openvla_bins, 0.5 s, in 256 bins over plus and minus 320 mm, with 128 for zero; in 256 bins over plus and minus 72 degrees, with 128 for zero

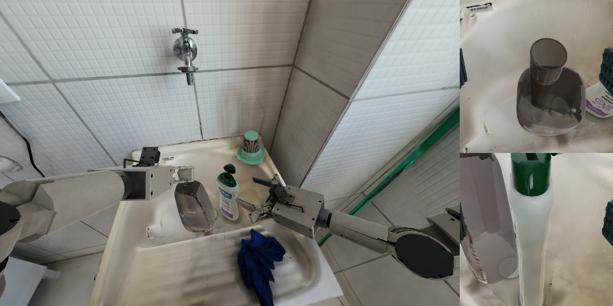R 44 101 430, -73 -14 66, 60 -60 53, 75. L -143 43 382, 0 1 100, 100 0 0, 75. Base. Camera 445, 0 -71 -70

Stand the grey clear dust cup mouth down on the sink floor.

done
